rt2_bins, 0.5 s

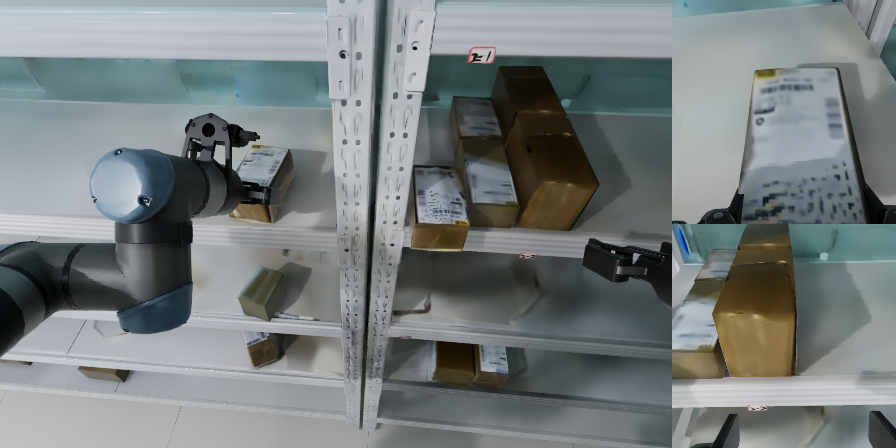R 448 -368 104, 82 1 -57, 2 -100 0, 87. L 560 181 46, 71 -8 -70, -11 -99 0, 74. Camera 76 -43 530, 66 10 -75, 13 -99 -3

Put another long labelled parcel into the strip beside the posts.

0 128 128 128 128 128 128 0 119 129 148 128 128 128 158
